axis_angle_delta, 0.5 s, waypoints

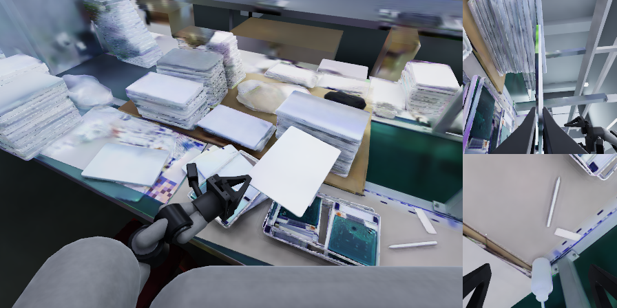R 276 -418 253, -1 0 -100, 97 26 -1, 89. L 390 23 170, 64 -77 0, -7 -6 100, 6. Base. Camera 63 60 591, 70 0 -71, 0 -100 0

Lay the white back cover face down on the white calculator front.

right position: 0.0 0.0 0.0; gripper: 8.9
left position: 0.0 0.0 0.0; gripper: 0.0
base: 1.3 0.3 2.4
